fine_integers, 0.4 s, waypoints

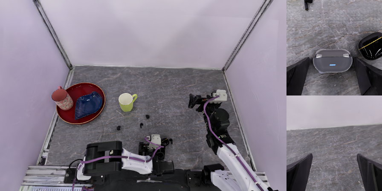R 346 -256 251, 100 6 -2, 6 -99 -13, 84. L 154 -23 20, 87 1 -50, 0 -100 -3, 82. Camera -101 24 939, 54 0 -84, 2 -100 1
34619,-25608,25095,-21486,764,-21072,8360,15435,-2313,2040,-26997,241,-15645,8183

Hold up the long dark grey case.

34626,-25616,25125,-21477,769,-21083,8360,15426,-2266,1845,-27048,218,-15590,4514
